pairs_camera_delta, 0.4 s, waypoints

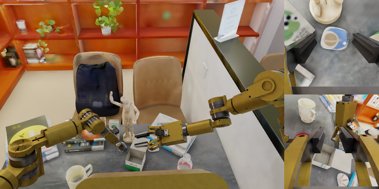R -18 208 975, -83 28 48, 2 -85 52, 30. L -118 279 1202, 31 51 81, 66 50 -57, 73. Camera 1014, 1 -76 -65

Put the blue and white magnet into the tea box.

R: grip=+1 | L: position x=+0 y=+7 z=+5 rotation rx=-0.3 ry=+0.1 rz=-0.2 grip=+1
